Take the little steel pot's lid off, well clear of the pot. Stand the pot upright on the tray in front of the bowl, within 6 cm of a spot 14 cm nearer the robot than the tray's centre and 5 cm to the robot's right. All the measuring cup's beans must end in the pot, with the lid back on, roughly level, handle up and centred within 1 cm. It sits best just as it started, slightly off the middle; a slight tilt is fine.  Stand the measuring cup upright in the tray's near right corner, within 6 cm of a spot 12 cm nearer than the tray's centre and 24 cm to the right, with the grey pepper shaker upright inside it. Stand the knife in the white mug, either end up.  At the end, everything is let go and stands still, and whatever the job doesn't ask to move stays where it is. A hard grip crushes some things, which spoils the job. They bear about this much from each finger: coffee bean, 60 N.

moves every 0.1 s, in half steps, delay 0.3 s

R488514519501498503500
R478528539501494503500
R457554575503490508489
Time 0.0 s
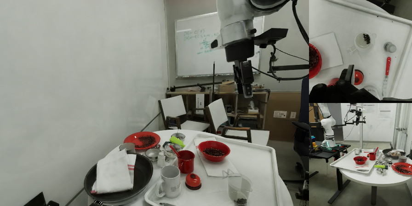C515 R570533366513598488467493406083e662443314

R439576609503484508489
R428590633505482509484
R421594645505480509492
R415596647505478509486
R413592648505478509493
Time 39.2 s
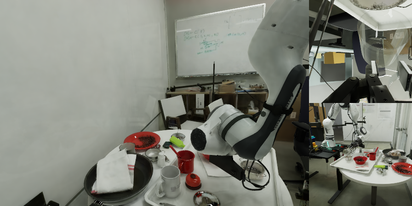C515 R599596397579539546450499586028e603470330

R501502492495500496490
R500502494
hold
hold
hold
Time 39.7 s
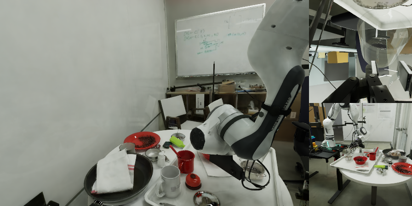C515 R599596396581539544452500588028e602470330

hold
hold
hold
hold
R512494507495504513490
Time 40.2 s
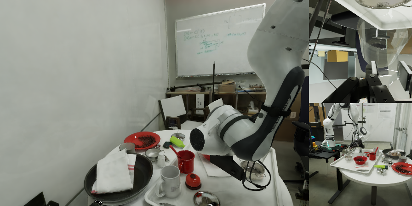C515 R600596396581538544452501588028e603469330

R526488515488508525490
R552474532477514551490
R577458539467518571490
R591448541464522585490
R597442532463522593490
R584456521470524598490
R570472513479524597490
R550496509490528595490
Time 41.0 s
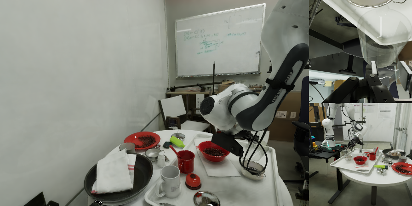C515 R608593407570566529461501592028e619459335

R537512510497530594490
R526526515503534590490
R523530522506536588490
R524532531509538585490
R524528531510536573490e474512526
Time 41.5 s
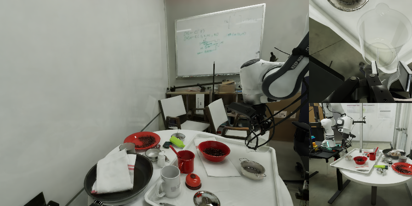C515 R621590416523597510482494598028e648447335

R522530537512534567490e468516537
R533536546512538572490e468522554
R533534546513536564490e471522555
R538540562515542577490e478530575
R538544573514548589490e485540597
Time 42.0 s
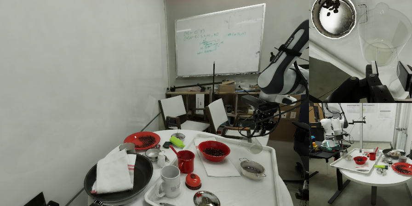C515 R623593419485599508501492600028e650447337

R537544586515552598490e493554620
R540550594517552593490e494566633
R546556594517548580490e497578643
R547572571510534549490
R532586534501518524490
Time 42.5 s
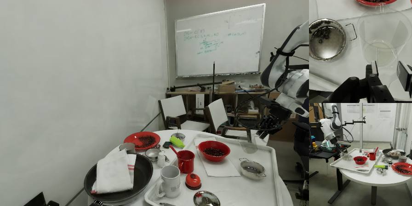C515 R626599423449584517525496597028e647451346

R504584510494506509490
R490576498492502503490
R490562492491502501490
R499552491491502501490
R504536489492502499490
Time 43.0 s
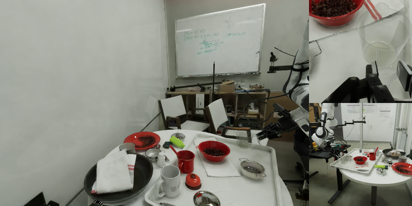C515 R633608435431563534542497591028e646463365

R509524488494504500490
R507516488493504501490
R506512485493504501490
R506510485493504501490
R506510485493504501490
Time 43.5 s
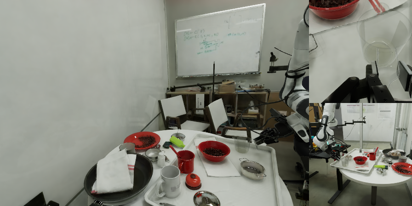C515 R631615436431564533541498591028e643468371

R506510485493504501490
R505508487494504500490
R503506488494502500490
R503504488
R503504488
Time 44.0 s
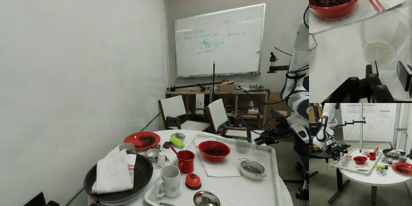C515 R632615435430563533542499591028e644468371

R503504488
R502504490
R502504490
R501502492
R499502493
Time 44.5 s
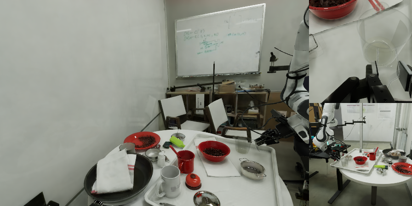C515 R632616435430563533544500590028e644468371

R498500495
R497500497
hold
hold
hold
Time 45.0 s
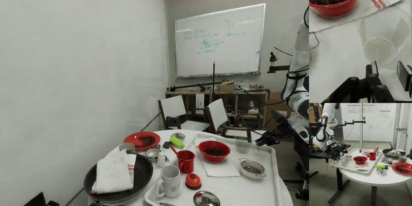C515 R632616434431564532543501590028e644468371

R497498501500500500517
R497498501500500500517
R497498501500500500517
R497494507502500501510
R499492513
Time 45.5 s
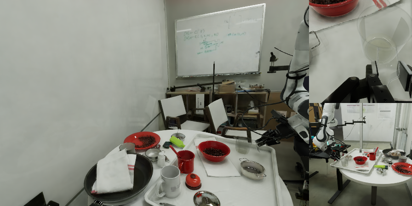C515 R632616434431565532543501590031e644468371

R502490516
R502490516
R503492514
R504492512
R503494508
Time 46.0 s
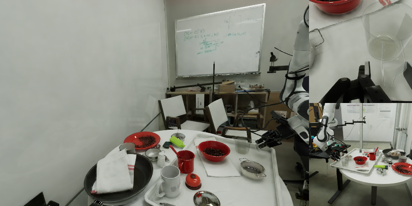C515 R632617432431566531542502591045e644468371

R503496503
hold
R501484498
R503472497
R504436495
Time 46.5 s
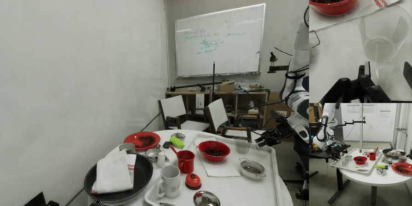C515 R632616434431565532542501591045e644468371

R507404488
R497386475501494498500
R485378466502490494500
R448404441507474488500
R419432418512458481500
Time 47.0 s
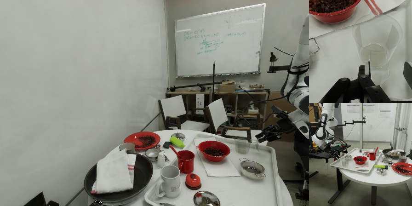C515 R633609436431564532543500590045e646464366

R383472393517440473494
R363500380520426465494
R353518372526418461493
R352526374527414459500
R356528376529414460495
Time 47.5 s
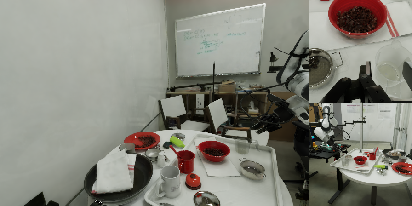C515 R622594427431568522523492597040e650452350

R361526380531412461500
R366526384530412462495
R367526386530412462500
R366526395530412462495
R361528399530416462500
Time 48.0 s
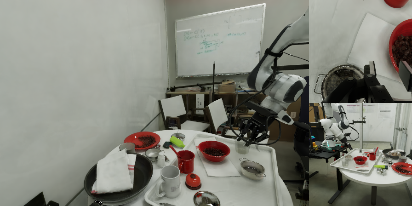C515 R591598404443582500468479592032e642450341

R360536403528418462495
R361546406528418462500
R373564415526420463500
R382578423526422463500
R402594439526426463500
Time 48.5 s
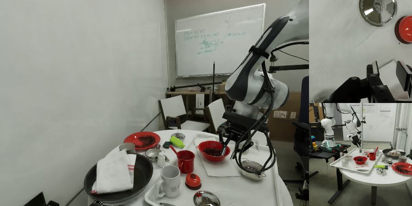C515 R565599383467594490420478556025e631451333

R416606451525428465500
R441600470519442469500
R462590483514454475500
R481564499509472482500
R493542506505482487500
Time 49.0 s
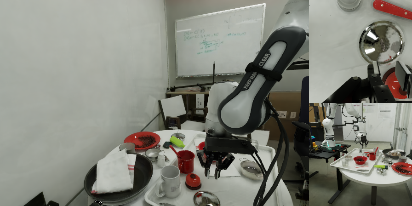C515 R544608366490599496401491509024e615458328

R499524508502490490500
R502516505499492491500
R503514499499494493500
R503516497499492493500
R503516497500494494500
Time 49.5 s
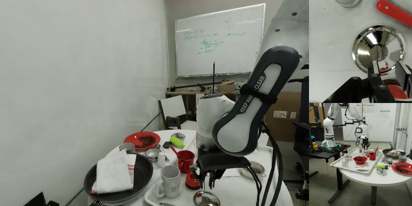C515 R540616365497600500400497495024e606465325

R503514499500494496500
R500510500
R500504500
hold
hold
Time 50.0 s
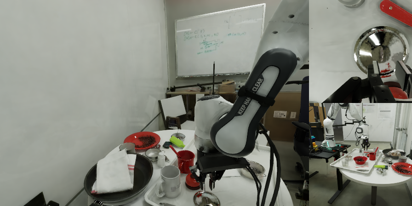C515 R541618365500600500400500493024e605466325

hold
hold
hold
hold
hold
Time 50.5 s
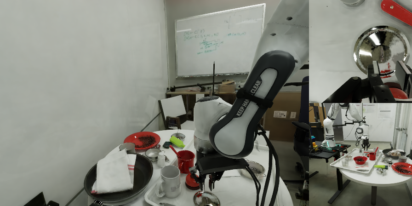C515 R541618365501600500400501492024e604467325

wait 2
R501514498
R501530498
R501552498499502502500
R500572500
R497572503
R491568505
R486548507
R484530507
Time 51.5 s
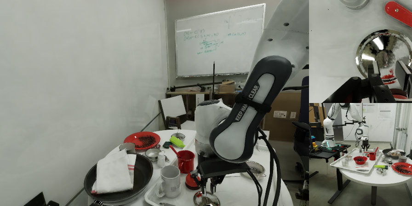C515 R542623364501600499400501492024e602469326

R484518507
R485514505
R488512504
R490514503
R492514503
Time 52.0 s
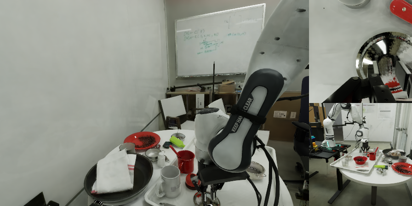C515 R542628365502600499400502492024e599473327

R495512502
R497506501
hold
hold
hold
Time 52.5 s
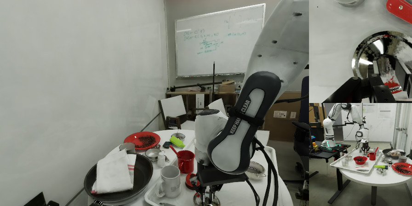C515 R541630365500600500400500492024e598474328

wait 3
R503498499500502500476
R503498499500502500476
R503498499500502500479
R503498499501500498489
hold
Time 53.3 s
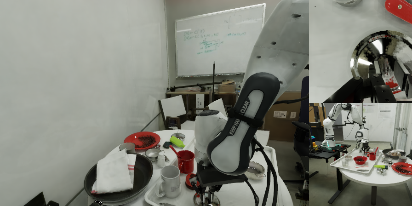C515 R541630365500600500400500493016e598475328

hold
hold
hold
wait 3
R504482501
R504468500500498500497
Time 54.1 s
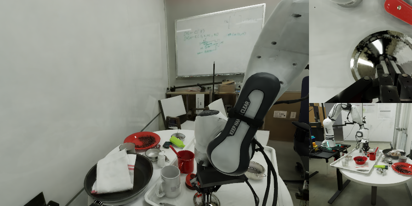C515 R540630365500600500400500492003e598475328

R504420500500484500497
R507374499498470499497
R536358508498452499497
R563360514496438500497
R610400533496424500497
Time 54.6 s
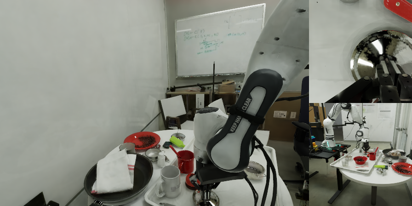C515 R540626366500600501401501489003e600472327

R644438549496414500497
R668470560497406501497
R675486570497402501497
R670490570499400504497
R663490567500400506497
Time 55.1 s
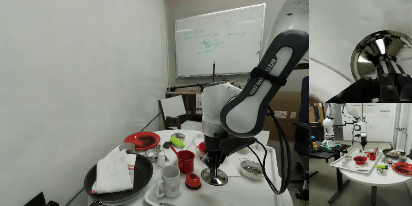C515 R553607373502600500414501449003e616458328

R648488561501404507497
R634486558501410507497
R597484543501428507497
R565484530501446507497
R530486516503466508497
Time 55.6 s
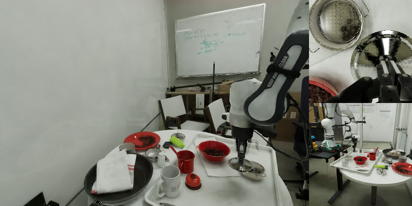C515 R586608388503600499458500409003e629453335

R506488507504478506497
R495490502504486506497
R492490503504492506497
R493490506504494506497
R495490507504494506497
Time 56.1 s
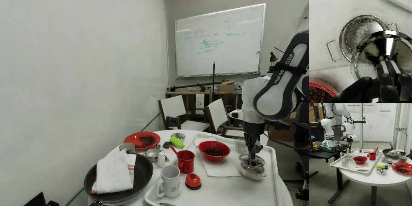C515 R598607392503600498482498402003e635451338

R498490506505496504497
R499492504
R499496502
hold
hold
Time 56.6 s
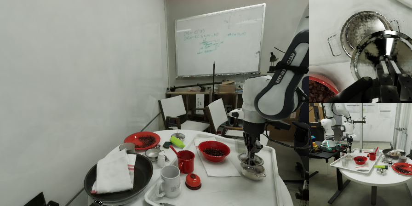C515 R597606393501600500486500401003e636450337

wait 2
R510508508
R519516516
R537530532498502499497
R549546543
R544560541
R532572534498502499497
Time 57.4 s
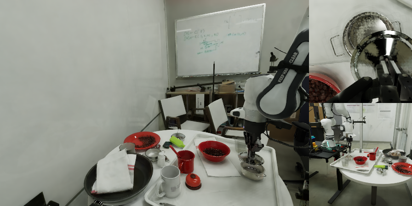C515 R599606393500600501486501401003e637450338

R511570522
R496568516
R488558513
R487550512
R489538511
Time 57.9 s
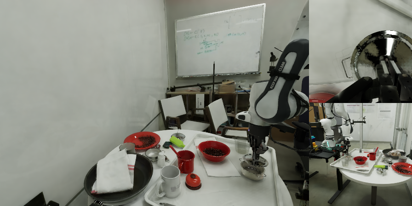C515 R607613398499600500485500401003e635454344

R493528512
R493520512
R494516510
R494516510
R494516509
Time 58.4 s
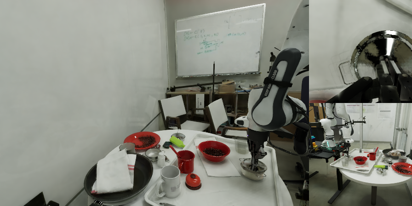C515 R606619398500600500485500401003e631457349

R494516509
R498512506
R499508504
hold
hold
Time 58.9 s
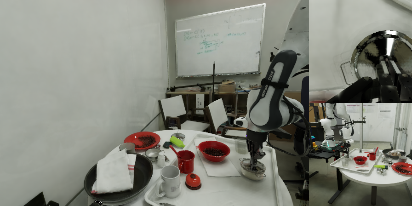C515 R605620399500600500485500401003e630458350

hold
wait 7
R501500496501500498514
R501498496501500498505
R501488496501500498513
R501476498500502500505
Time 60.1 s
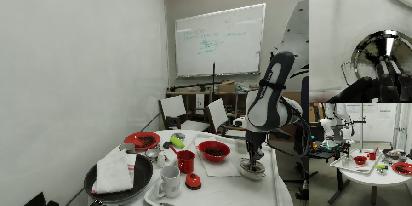C515 R605620400500600500485500401003e629459350

R498442495500502500515
R495408491500504500508
R470388467500508500509
R447380438501514503500
R420404397500522504507
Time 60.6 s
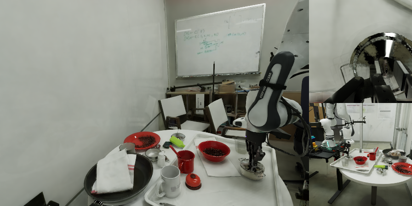C515 R606620400501600500486500401022e629458349

R406432368500528504505
R400456352500530504507
R398470351499532502500
R396474355499532502507
R396476362500532500505
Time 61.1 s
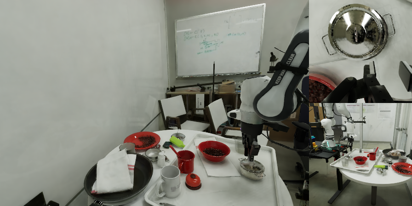C515 R592606388501600500477500403034e634451336

R396476366502532501508
R392476371502532501505
R395490380502528501505
R400506389501524498500
R422518419501516498500
